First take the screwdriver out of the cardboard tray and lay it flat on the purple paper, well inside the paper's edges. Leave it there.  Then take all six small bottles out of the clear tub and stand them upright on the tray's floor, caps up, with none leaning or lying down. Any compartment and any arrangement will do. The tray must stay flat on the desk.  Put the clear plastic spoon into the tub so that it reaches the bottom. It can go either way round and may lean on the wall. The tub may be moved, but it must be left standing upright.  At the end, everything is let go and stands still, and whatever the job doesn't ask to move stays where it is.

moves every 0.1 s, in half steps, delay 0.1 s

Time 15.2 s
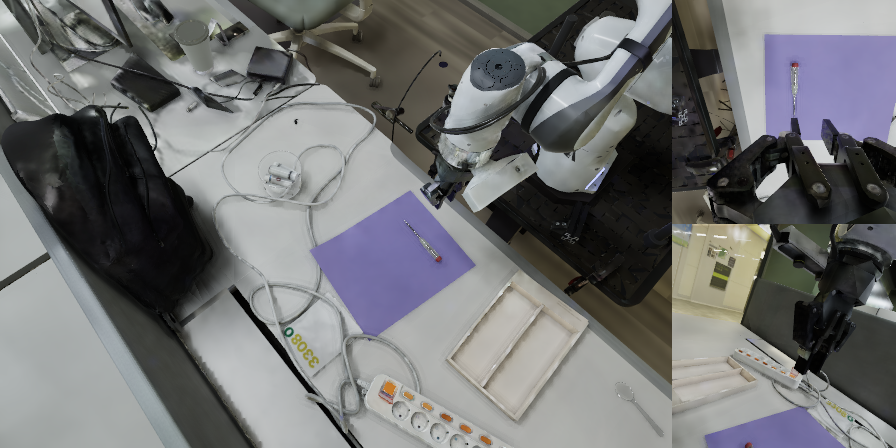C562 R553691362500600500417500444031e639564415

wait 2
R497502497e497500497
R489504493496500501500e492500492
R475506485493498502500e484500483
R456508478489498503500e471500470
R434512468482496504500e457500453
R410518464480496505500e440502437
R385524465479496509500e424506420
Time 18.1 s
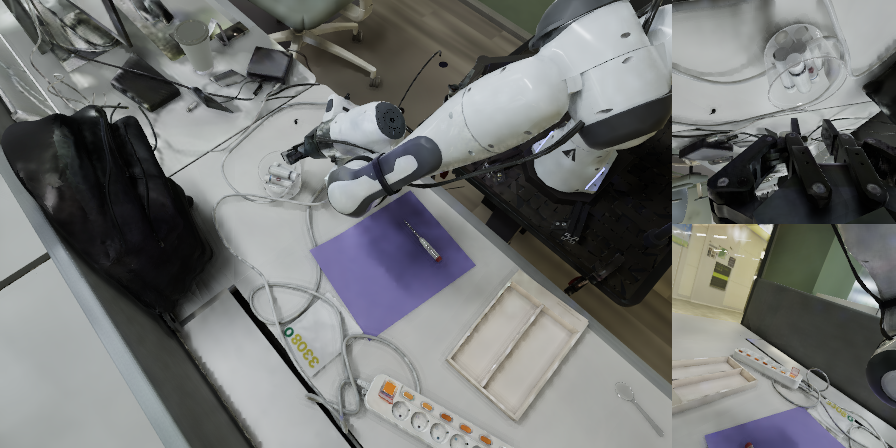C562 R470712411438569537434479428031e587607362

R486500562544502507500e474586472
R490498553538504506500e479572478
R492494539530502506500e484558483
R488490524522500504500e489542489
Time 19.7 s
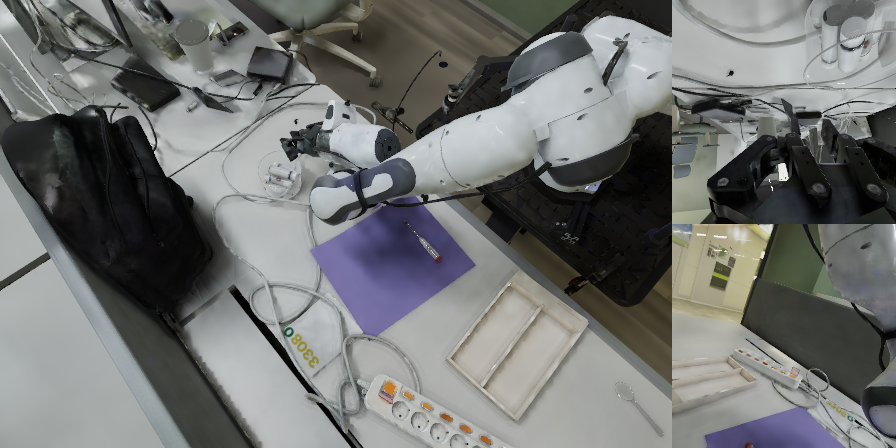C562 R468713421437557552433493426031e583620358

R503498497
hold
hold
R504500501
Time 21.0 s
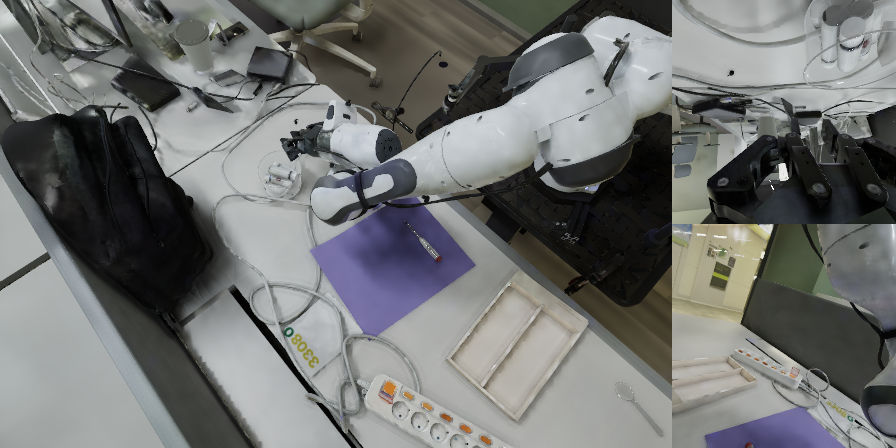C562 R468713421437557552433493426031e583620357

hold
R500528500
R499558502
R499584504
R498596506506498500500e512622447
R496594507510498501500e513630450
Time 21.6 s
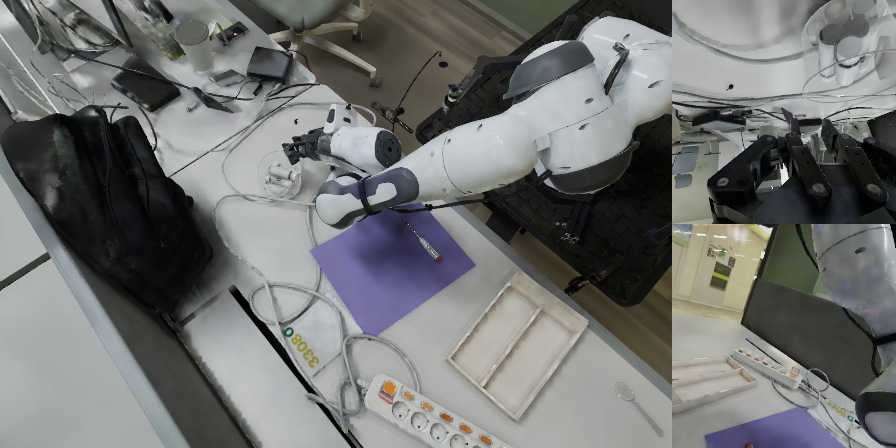C562 R470721420438561550432490428031e584625354

R490564508512496503500
R481534501511496507500e506576479
R472514497509494504500e495542497
R470506494507492504500e484514512
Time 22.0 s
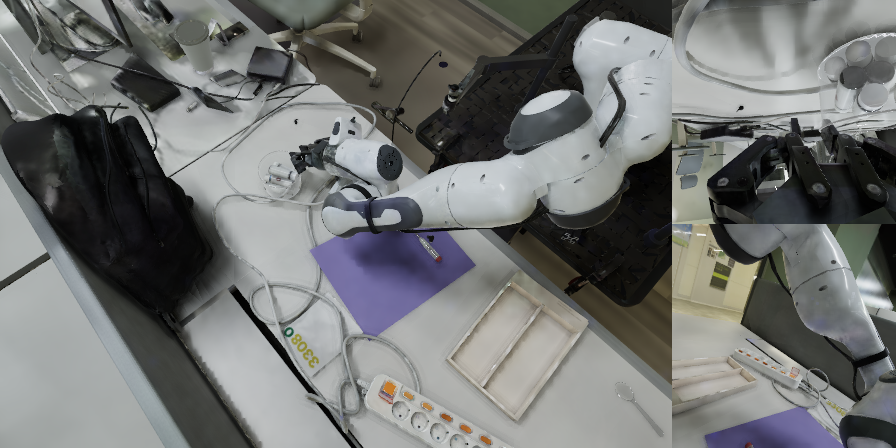C562 R472729421439559552431492428031e587637348

R470500502506494502500
R476498506506496502500e483498516
R476502504506496502500e486498513
R482504506506498502500e489500511
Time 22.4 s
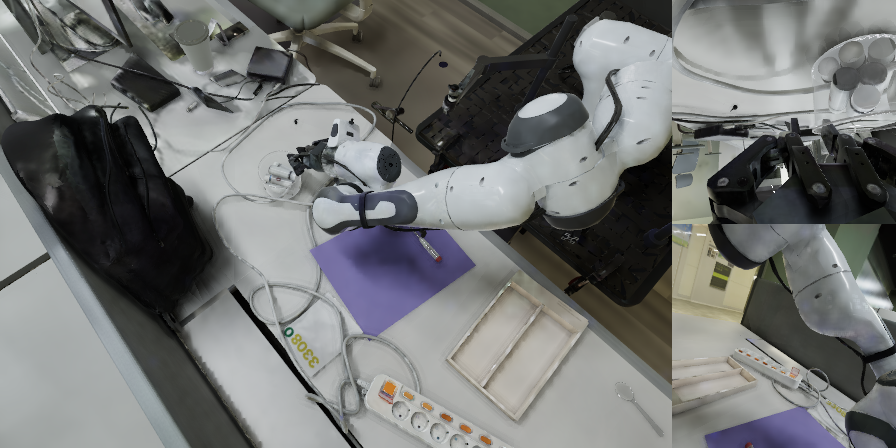C562 R470728420437559551432492427031e586638348

R486506505506498502470e492500508
R491506504506500502470e495500505
R493506504506500502473e501504498
R493506504506500502483e508512492
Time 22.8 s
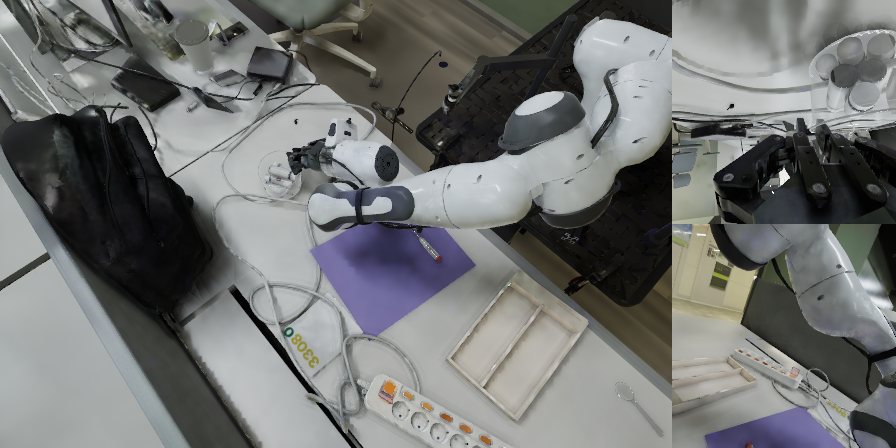C562 R469728421437558551433492426009e585639349

R497508503504500501491e518524480
R503508503502500501495
R510508501501500498495
R513508499
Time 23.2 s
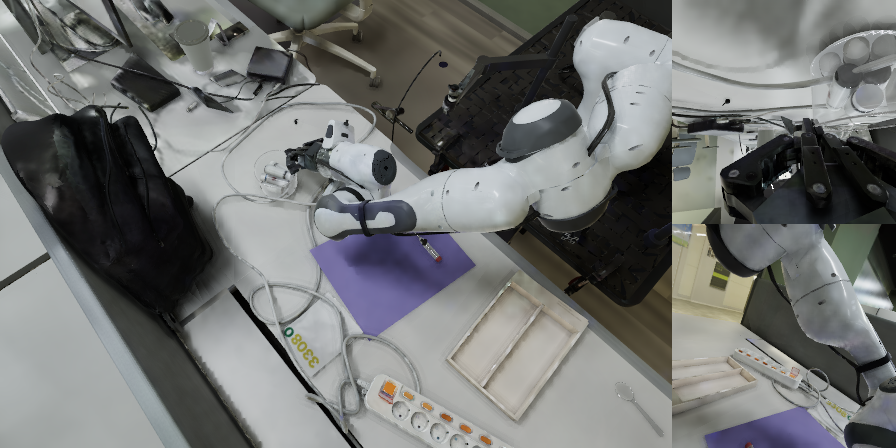C562 R467728421436555553433492426005e586642348

R510508501e517506484
R510510501495500495496
R513508499
R511508499
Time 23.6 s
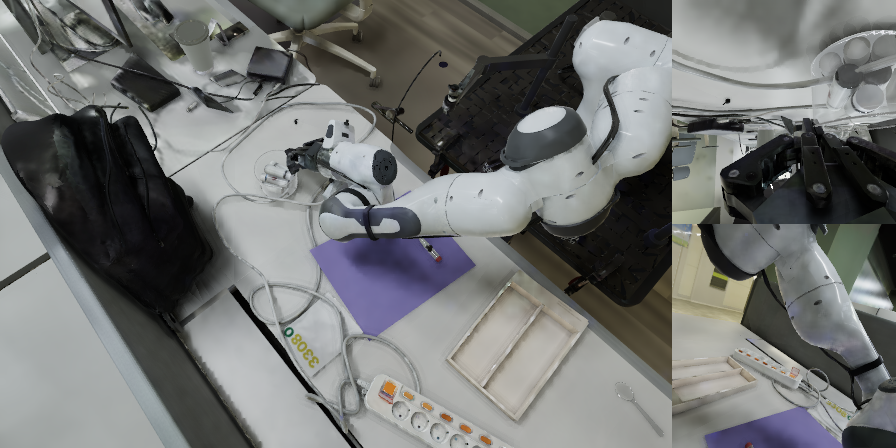C562 R467728421436556552433493426005e588643346

R509496498
R505484497
R503456497
R501428496
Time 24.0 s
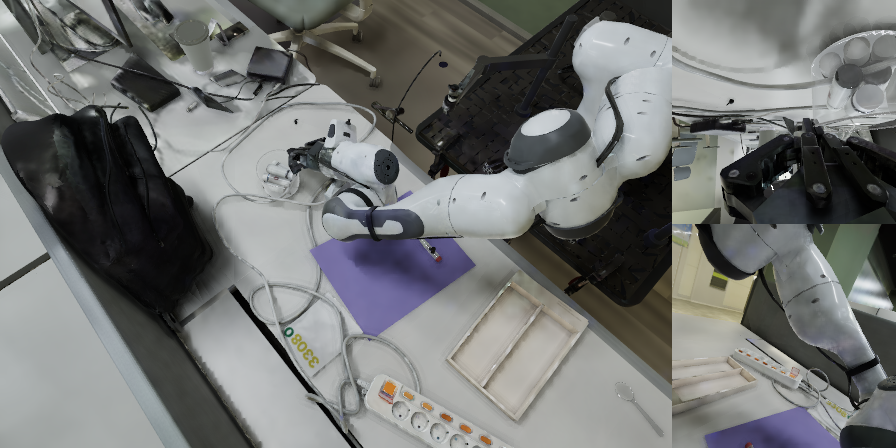C562 R469728422437556553433494426005e589642346

R499430496
R498436491
R495446488493502502496e500440508
R492456490495502505496e500454508
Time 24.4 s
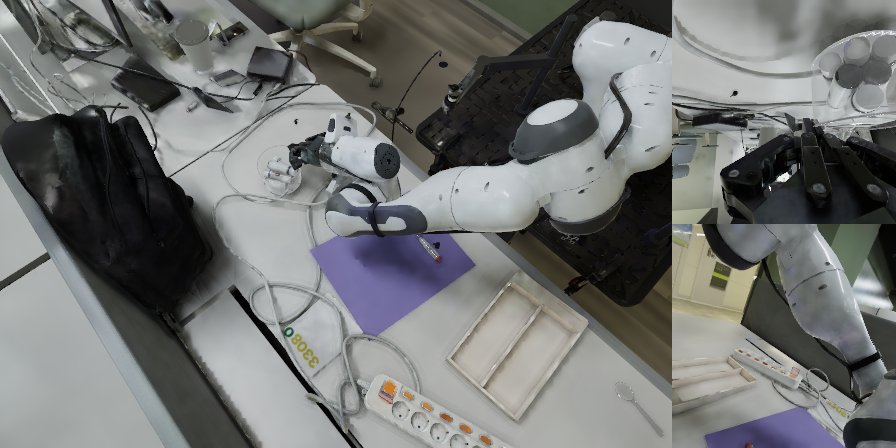C562 R469723422438558553433496426005e589638346

R492464492497502505496
R491464494497502505496
R492466492
R491468494
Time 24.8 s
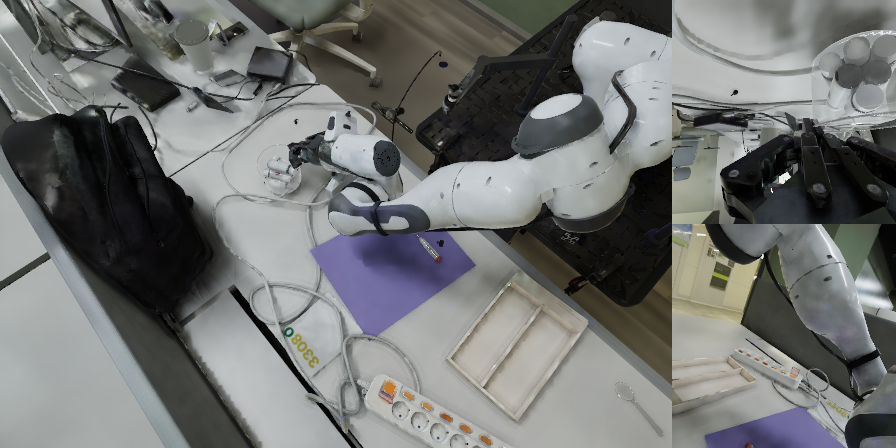C562 R469722422438558552433494426005e589635346

R495476495e496480507
R496486499
R499496502
R501504502
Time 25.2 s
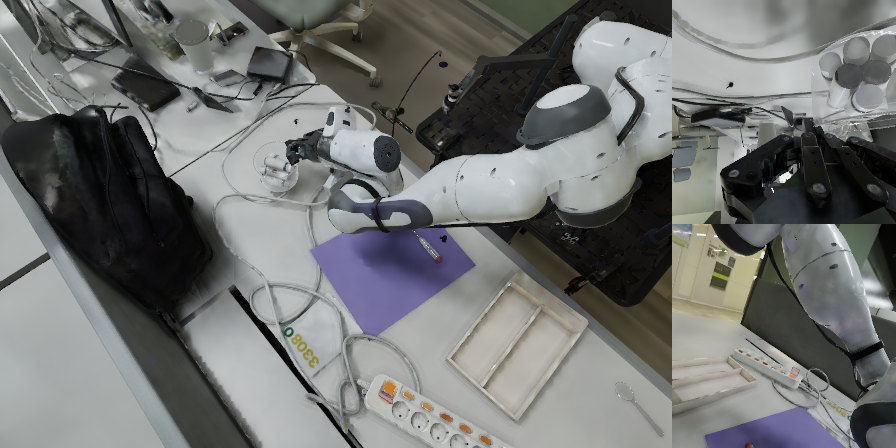C562 R468718421437558552433493426005e590632346

R499508502
R499508502
R498506501
R495504503
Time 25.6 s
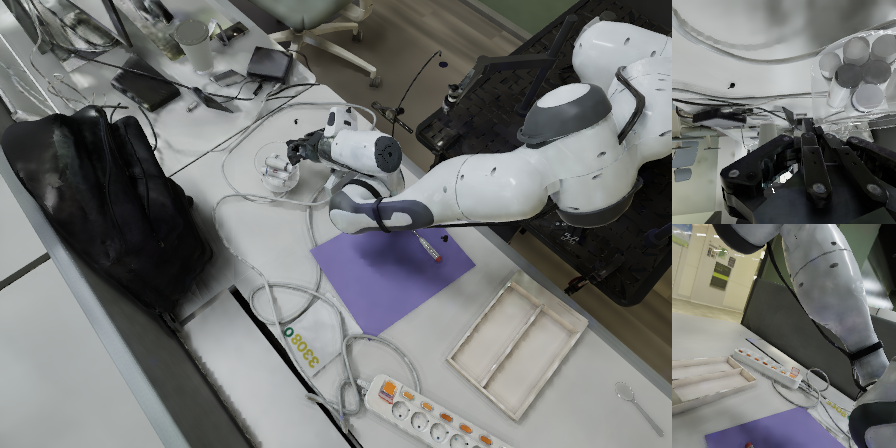C562 R469719421437558552433493427005e590632346

R495502505
R495500505
R493500502
R494502500
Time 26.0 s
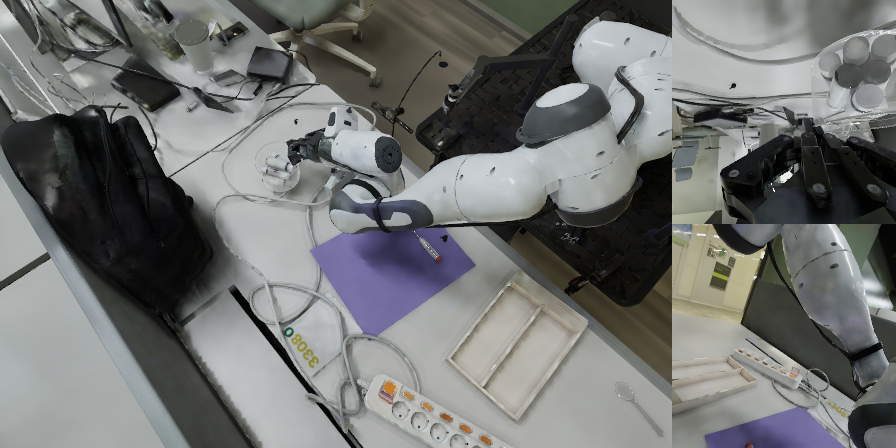C562 R469719421437558552432493427005e589632346

R494502498
R495502497
R494502498
hold
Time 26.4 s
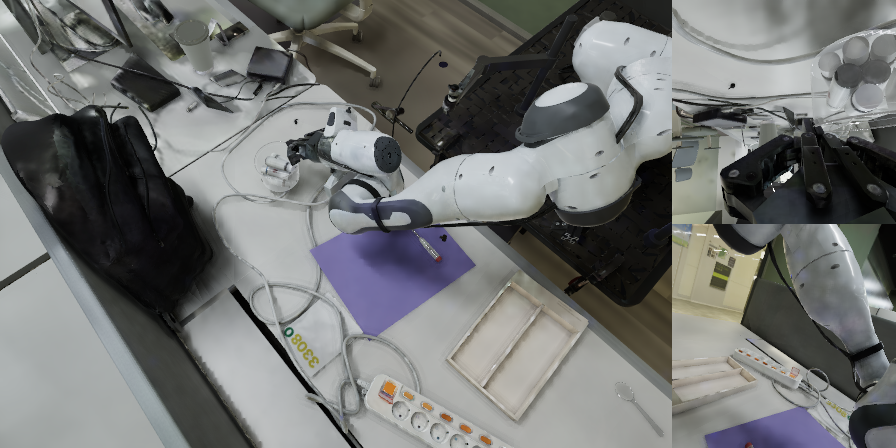C562 R469719421437558552432493427005e589632347

hold
hold
hold
hold
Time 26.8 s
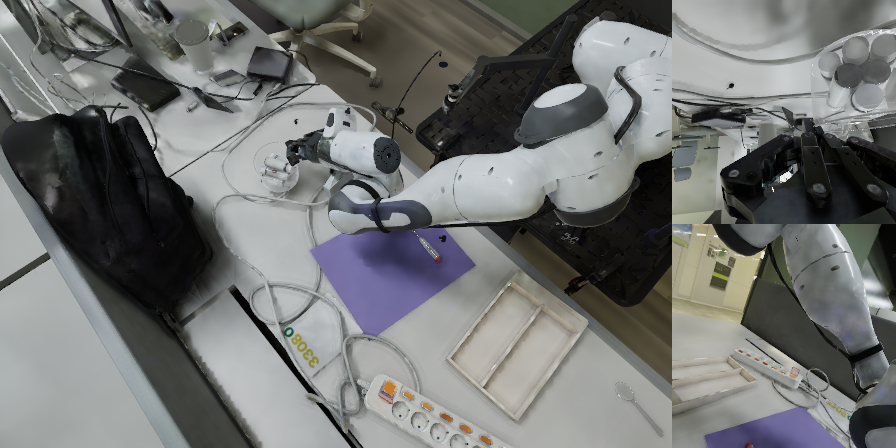C562 R468719421437558552433493426005e589632347

hold
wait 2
R522492479494500490496
R542488457489502480496
R563486440484504473496
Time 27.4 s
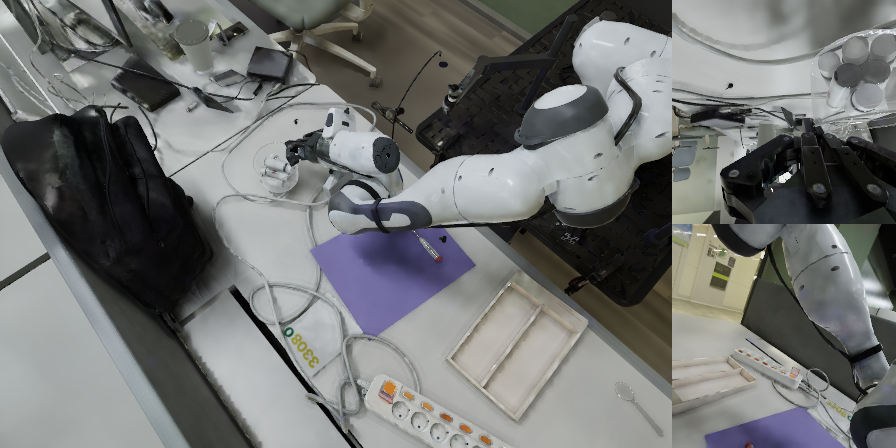C562 R468719419438560550433494426005e592632344

R585484429483506469496
R598486429483508464496
R600490435483508464496
R603488440481510464496
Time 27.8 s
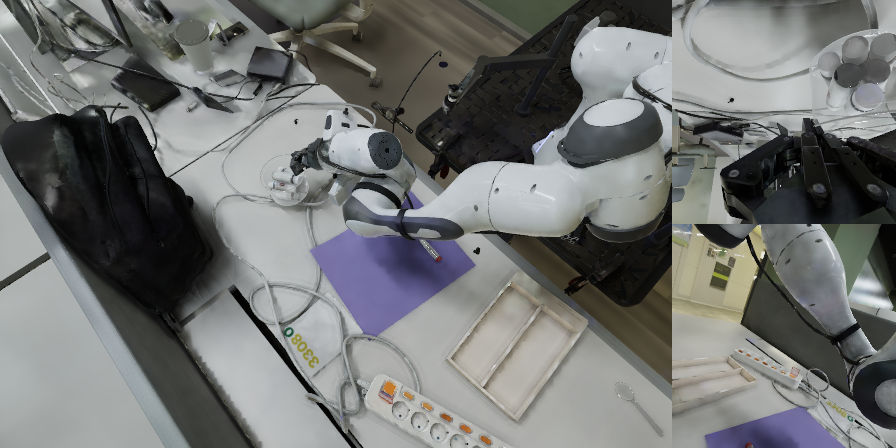C562 R476716408448572546432499426005e603629337

R603488438477510461496
R601488438477510463496
R603490432475510462496
R606492429473510460496
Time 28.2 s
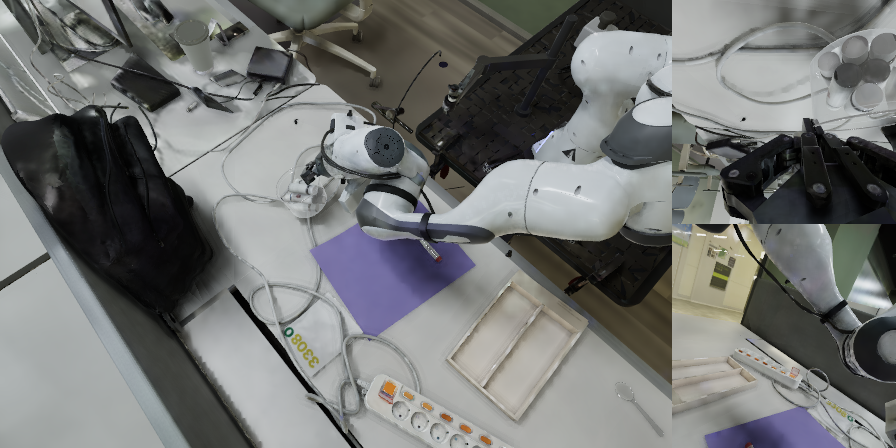C562 R485714399461582543430504428005e612624334

R604494428473508460496
R604496426473508460496
R605500424473508460496
R605502424473510460496
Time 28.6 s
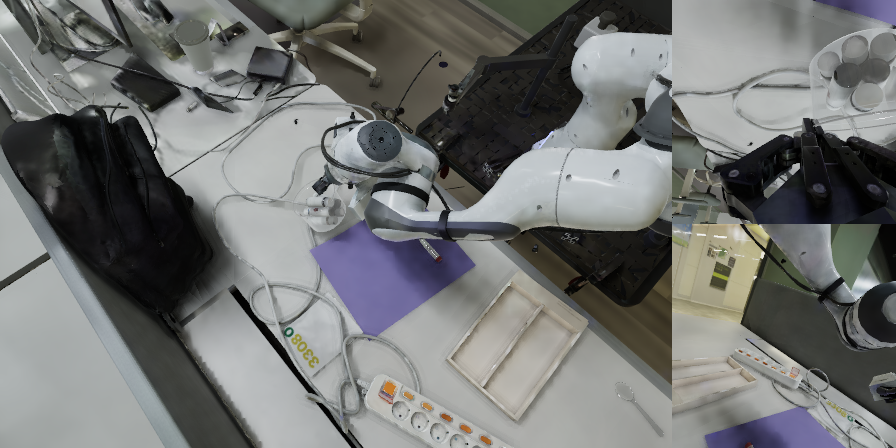C562 R496714389477591536430510429005e617617335

R605504422475510460496
R604506420475508460496
R602506419475508462496
R601506417475508460496
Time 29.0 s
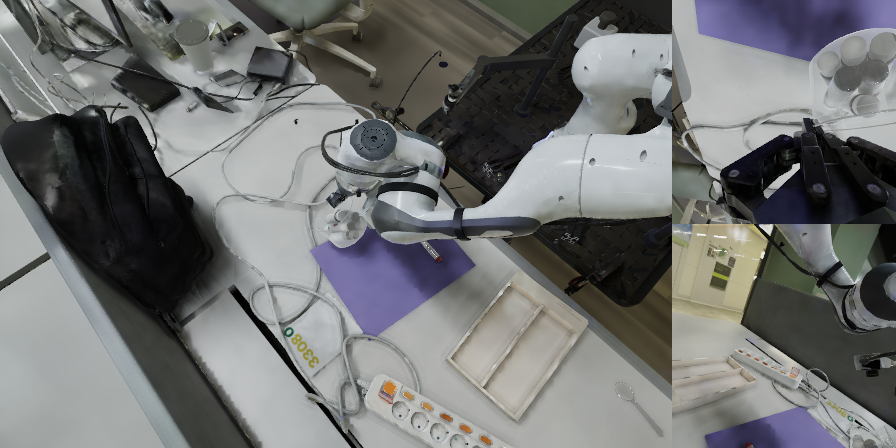C562 R507715379493596528430515430005e620611336

R601506415473508460496
R602508413473508460496
R580504432479506470496
R581504430480506468496
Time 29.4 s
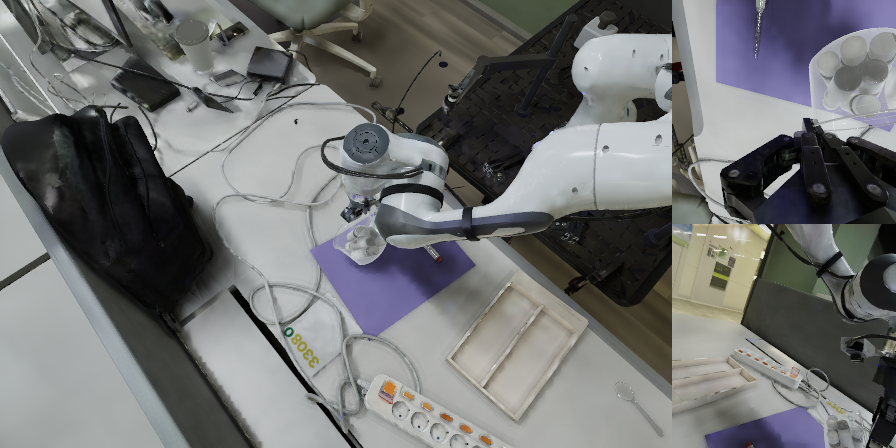C562 R517717370508598519431519430005e621607338

R586506426480506466496
R595508415477508461496
R576504433482506468496
R576506431479506463496
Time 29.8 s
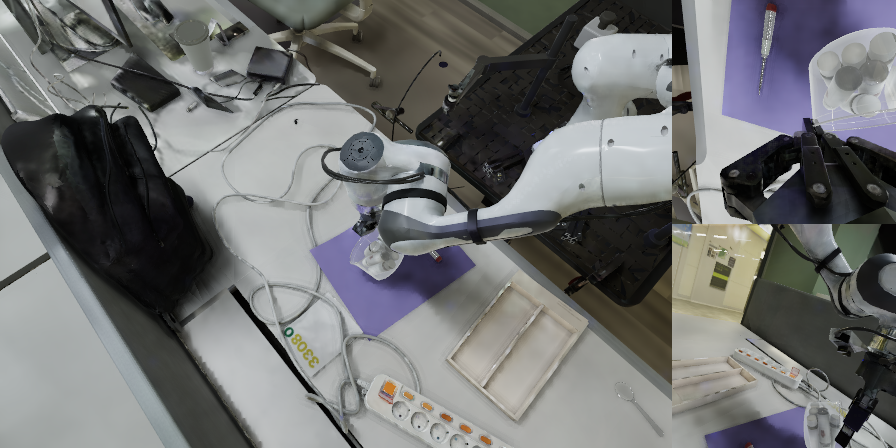C562 R526720362520597513432523430005e620605340

R581508428474508456496
R570504440477508461496
R550506453473506460496
R532506465471506459496
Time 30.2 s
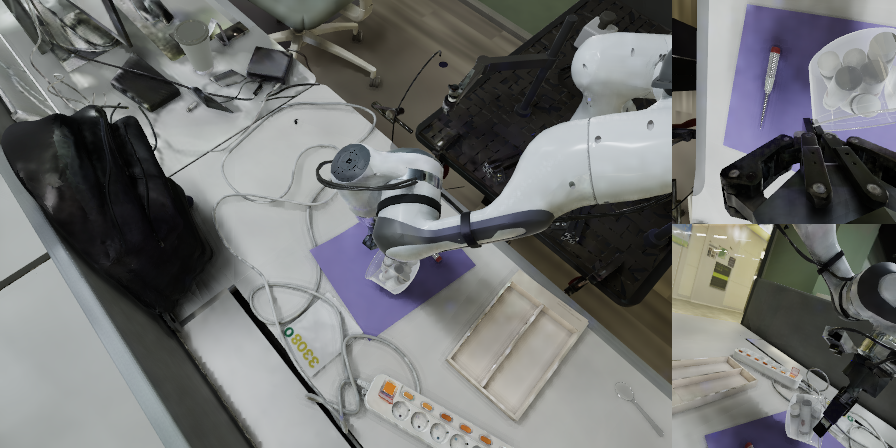C562 R532723356534594506435528429005e614605342

R521512475469504454496
R511514482465502453496
R504510486467502454496
R503508488468500456496
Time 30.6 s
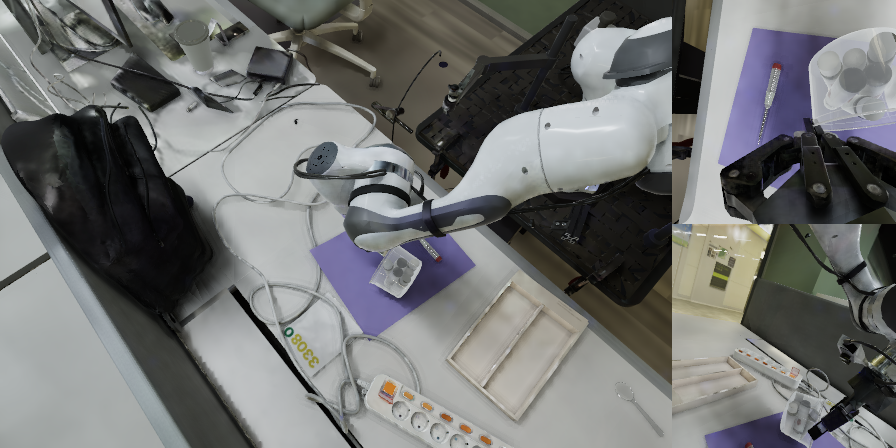C562 R532726356550586493438530427005e602607348

R504504485472500457496
R507502481473498460496
R510498478475498462496
R512496476475498462496
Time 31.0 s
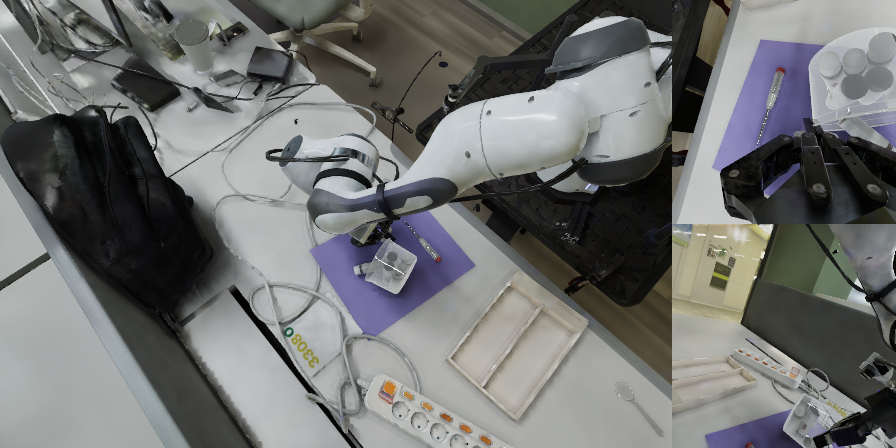C562 R530727358563576484442531425005e589613355

R515494475475498462496
R515492473473498462496
R518492472473498462496
R518492472473498462496
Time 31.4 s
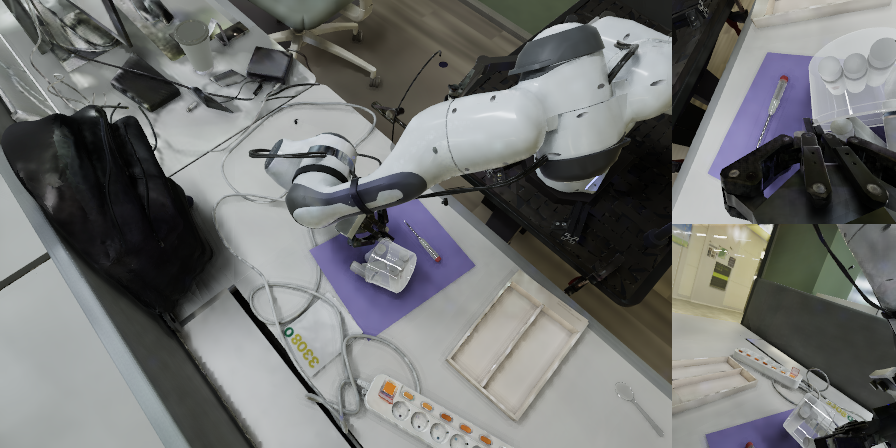C562 R530728358573565478447532421005e580620361

R520494470473500462496
R525494469473500462496
R540492459474500464496
R555490448478498467496
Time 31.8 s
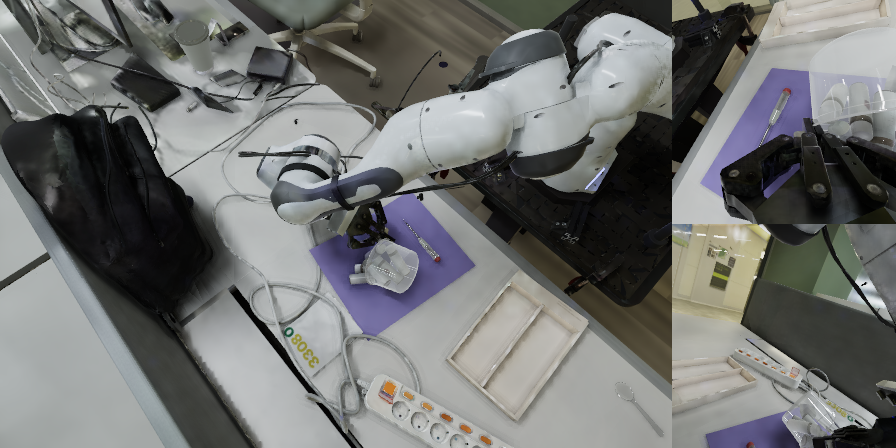C562 R532729357581552472451532418005e574627366

R563486442479498470496
R565482443482498473496
R559480447483500477496
R546482460487500480496
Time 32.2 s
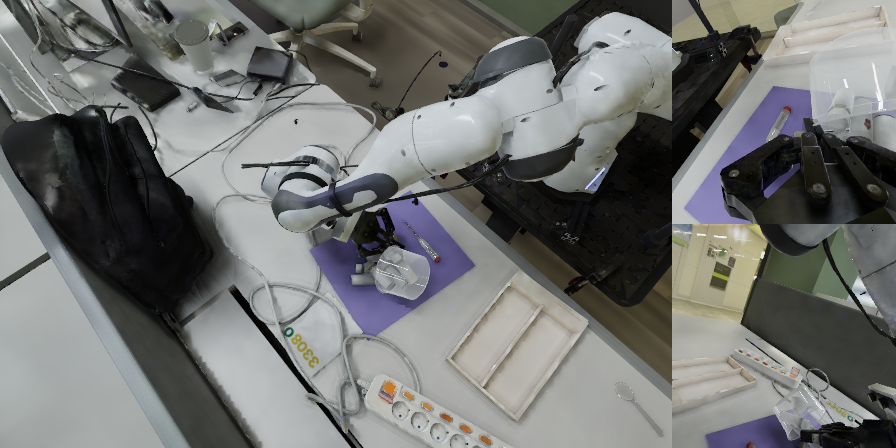C562 R538729352586543470456531416005e573630367

R543482464488502482496
R542482466488502482496
R542482466490502483496
R544482468490502483496
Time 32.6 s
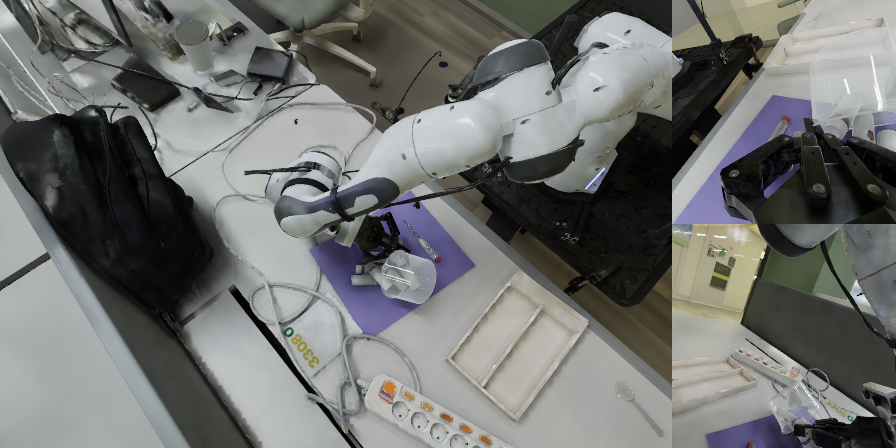C562 R540729350587539470457530415005e573631367

R544482468490502483496
R546482469490504483496
R544484468490504485496
R538484473491504485496
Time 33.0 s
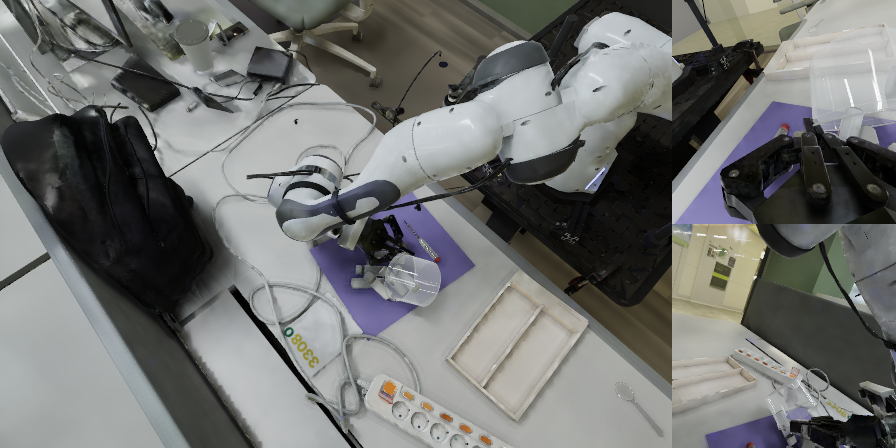C562 R543729348588536469458530415005e573631366

R536484474491502487496
R531482477493502488496
R531482477493502488496
R530482479493502488496
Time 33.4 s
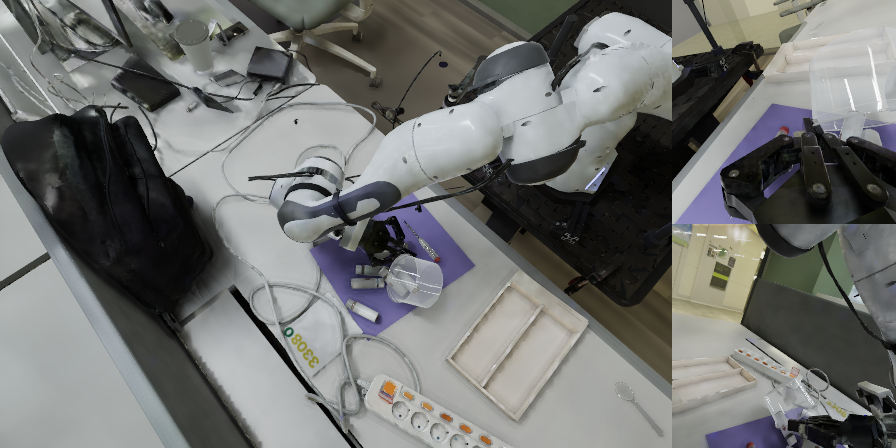C562 R543729348588536469458530414005e573631366

R530482479493502488496
R525488482494502490496
R518492488495502495496
R508496494
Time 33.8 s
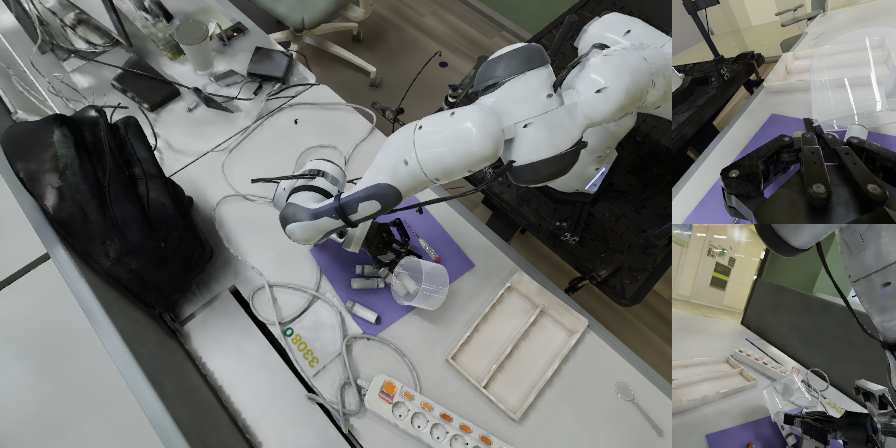C562 R547727345590530468459530414005e574631365

hold
R498496501
R498496501
R496496501
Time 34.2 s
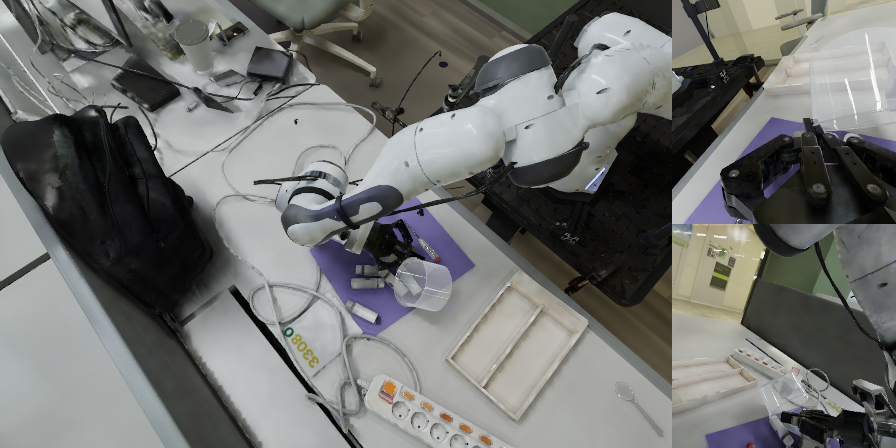C562 R547727345590530467459529414005e574631365

R496496501
R496496501
R496496501
R498496501
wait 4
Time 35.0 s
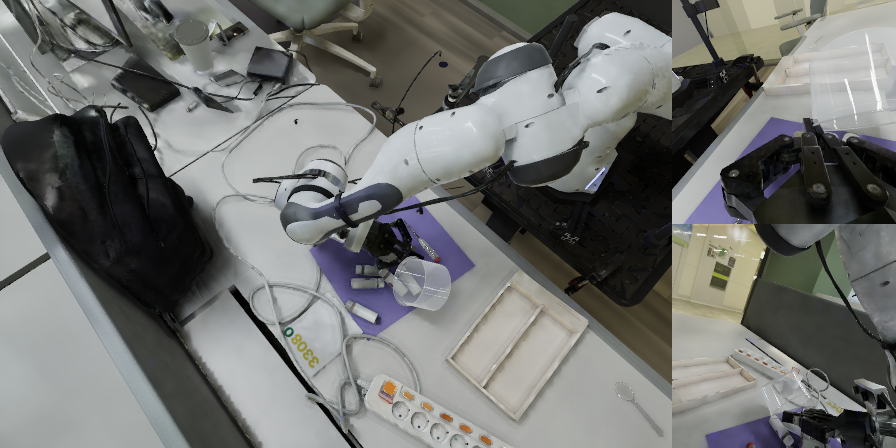C562 R547726345589530467458529414005e575629364

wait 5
R508478494511500513496
R515456490519500528496
R515438491527500540496
R517424492531498547496
R498428514533498548496
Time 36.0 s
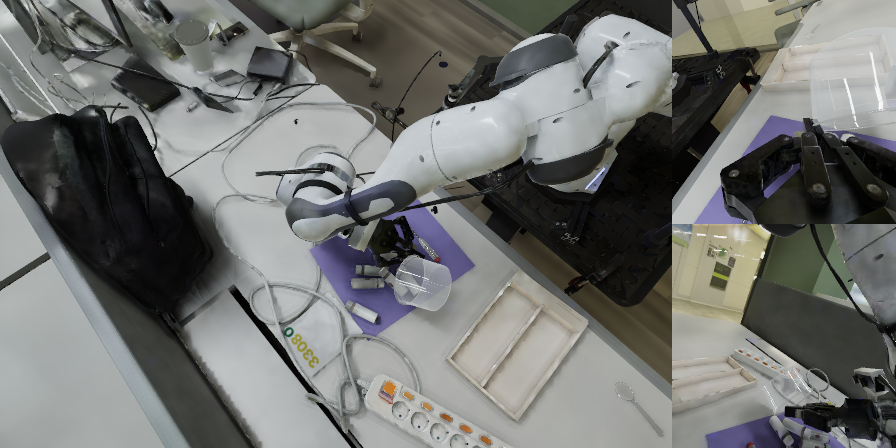C562 R546720344584545470454530416005e582619360

R481440539533498548496
R459458560529500545496
R446472572528500543496
R450484565522500535496
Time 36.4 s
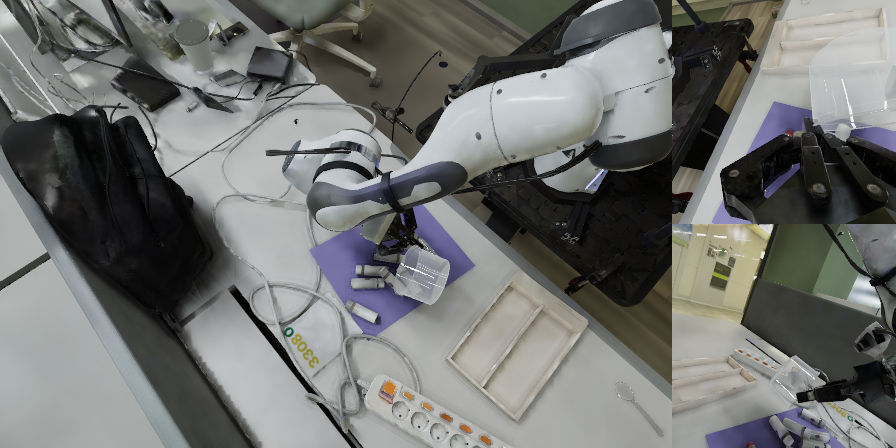C562 R542712349571567478447529420005e593605356

R444486564522498535496
R437486564526496536496
R442486555524494533496
R438480556524494533496
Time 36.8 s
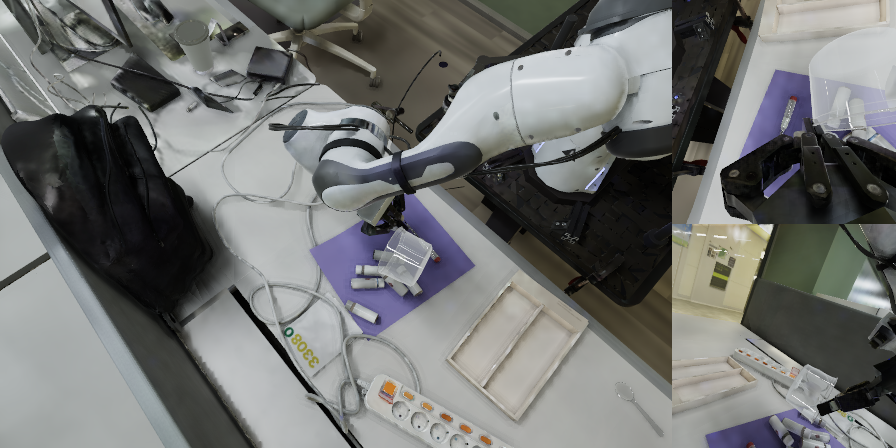C562 R534710358559579484442527423005e598600356

R433478559526494536496
R439478552522494533496
R436476555524494535496
R431474558525494538496
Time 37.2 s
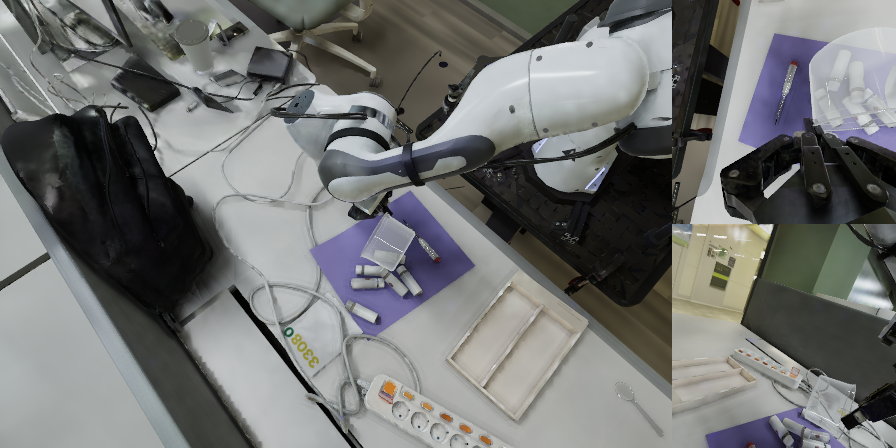C562 R525708366546588492439525425005e601598355

R439474552522494533496
R434474553524494535496
R429476558525494538496
R437478550522494533496
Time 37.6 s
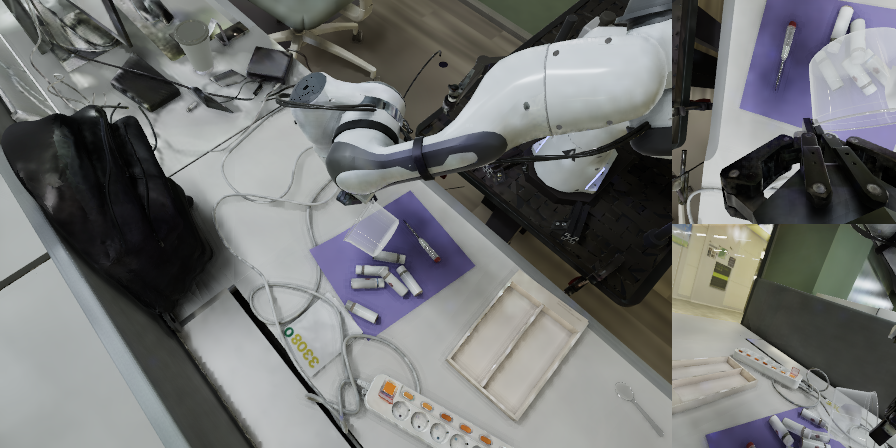C562 R516705375530595501435521427005e605596354

R434482553524494535496
R426486559527492538496
R435488551524492533496
R431492556526492534496
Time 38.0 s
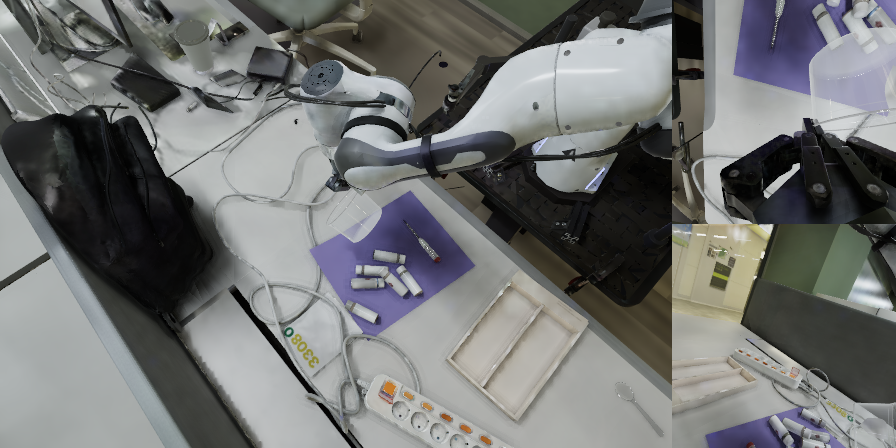C562 R509705382515599508432516429005e607596352

R422496560529490539496
R428498551528490534496
R425504555528490536496
R419508555529490539496
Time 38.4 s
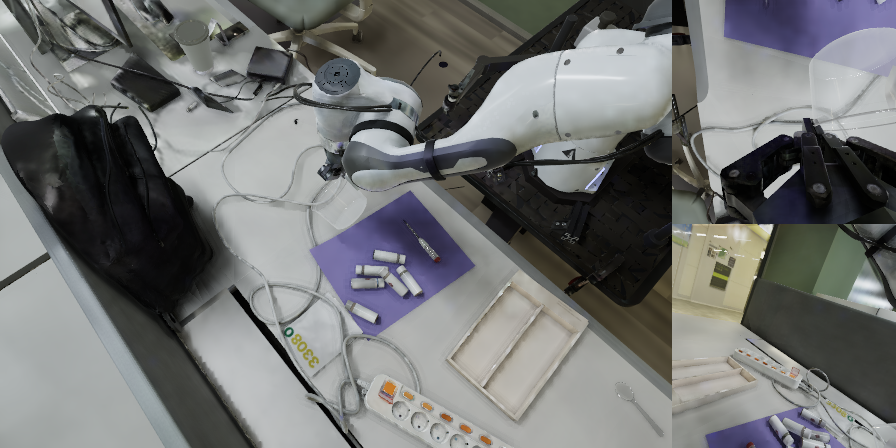C562 R502706391500598518430513430005e608598350

R426506546526490534496
R423512548528490536496
R416518550527490538496
R423516540524490533496
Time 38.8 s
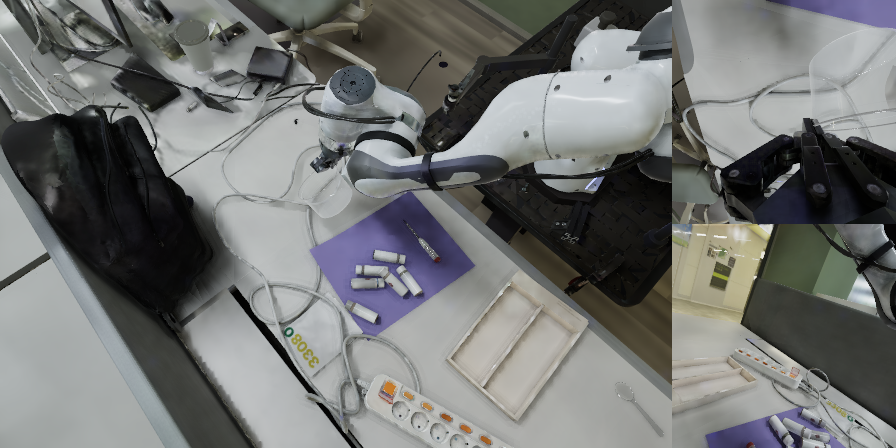C562 R494708399484595527428508431005e608603347

R419520547526490536496
R411522553527488538496
R420518545524488533496
R418520551526490534496
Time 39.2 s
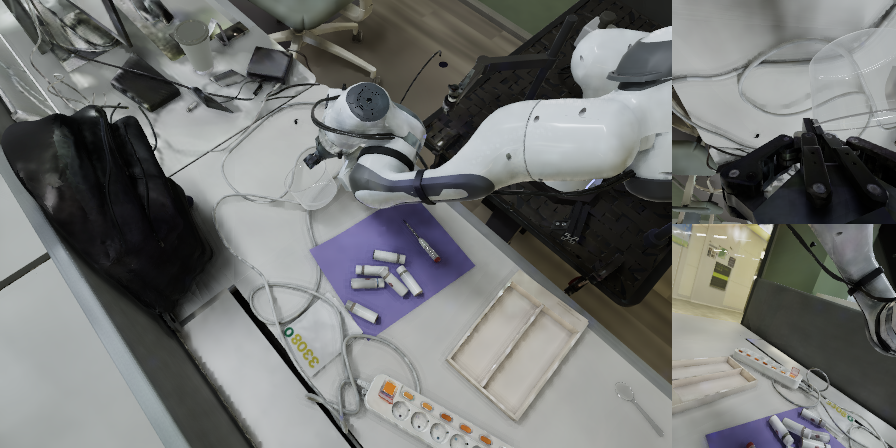C562 R486712407469588536428503431005e605610344

R412520551528490536496
R417516538524488533496
R411522540526488534496
R407524539526488536496
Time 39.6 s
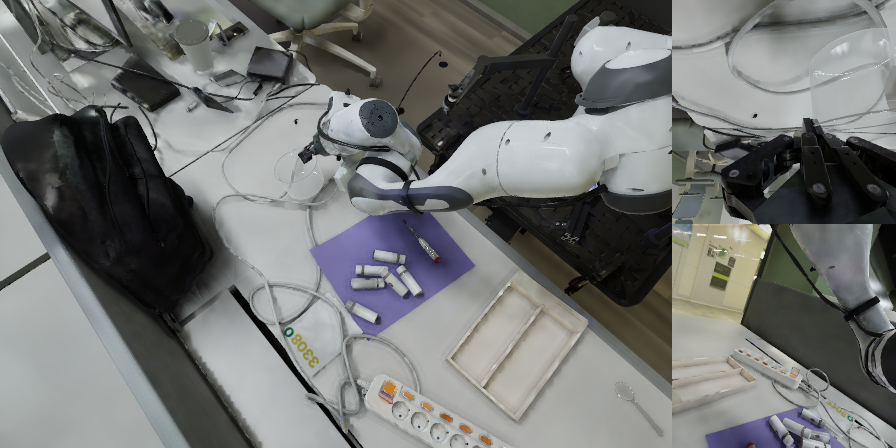C562 R480715416456578544428498431005e599617344

R413520533522488533496
R426532522521490530496
R440538509520490526496
R449538497519490524496
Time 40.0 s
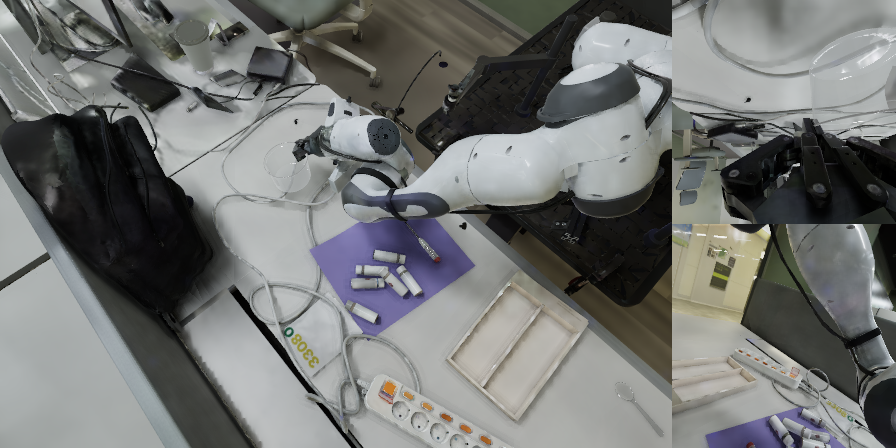C562 R474720422445567550429494430004e591625347

R456536493517490521496
R461526490514490516496
R463522490510492511496
R465516491507492506496
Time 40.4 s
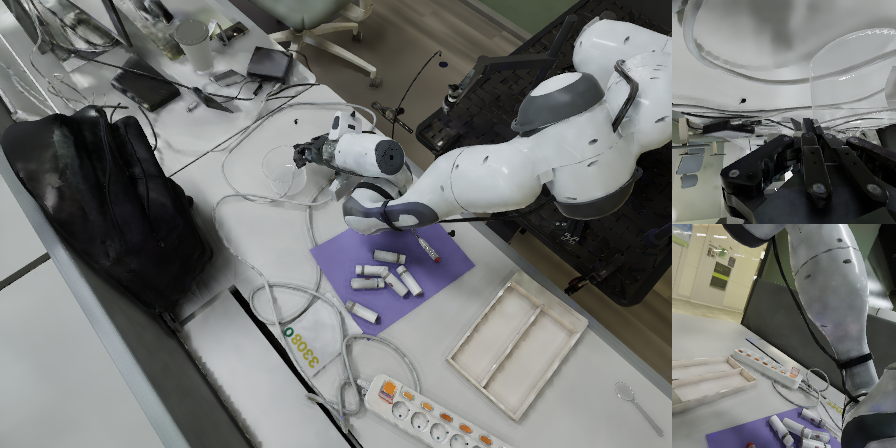C562 R473725422440560553430493429004e587630349

R466514489505492505496
R468510487505492505496
R470512488505492503496e486526507
R470514488505492503496e489530503
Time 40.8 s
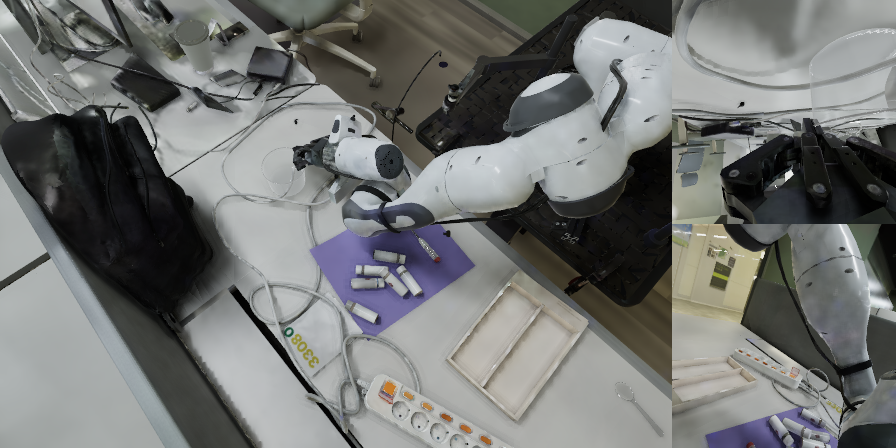C562 R472727423439559553430492429004e585631350

R471514486505492503496
R474516489506492502496
R477514492506494502496
R477514492506494500496
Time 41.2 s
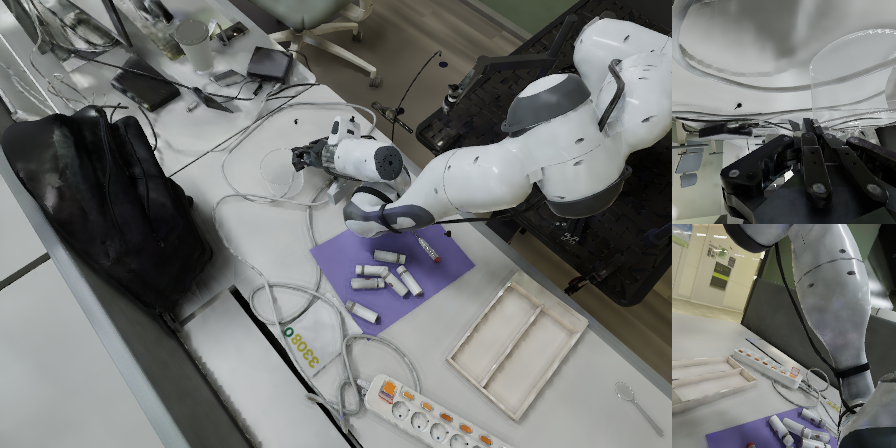C562 R471727422438559552431491428004e585632350

R478514490506492500496
R478512490506492500496e493526502
R478512488506492500496
R478512488504494499496
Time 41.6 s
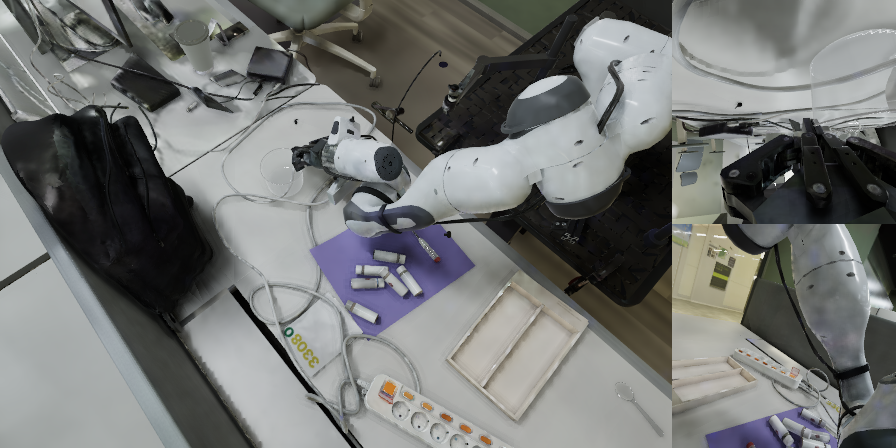C562 R471728422438558553431492428004e585633350

R482512491504494499496
R486512492e493514504
R492512492
R496512493
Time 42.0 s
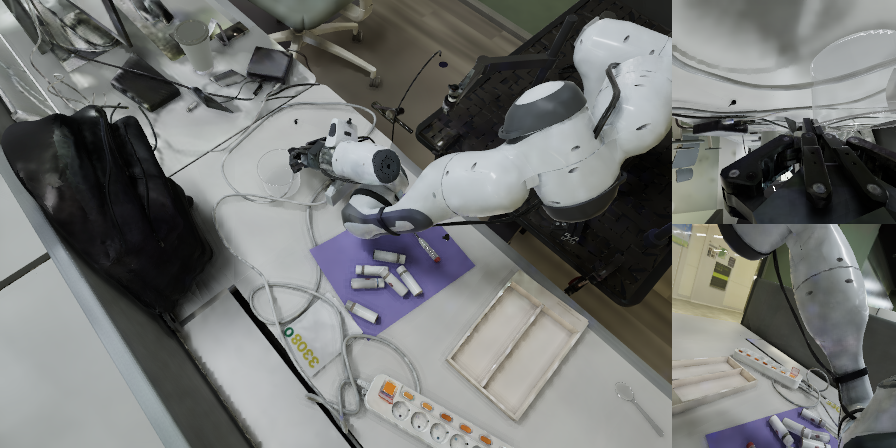C562 R469728422437557553432493427004e585635350

R498512493
R498512493
R499512496
R499512496
